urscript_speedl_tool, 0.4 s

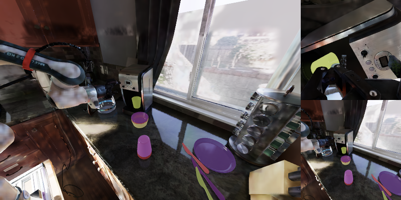R -218 254 648, 58 12 80, 41 -90 -16, 79. Camera 504, 0 48 88, 100 0 0

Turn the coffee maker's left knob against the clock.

speedl(in_tool([0.000, 0.001, -0.026, -0.01, 0.00, -0.01]), a=5)
rq_move(0)
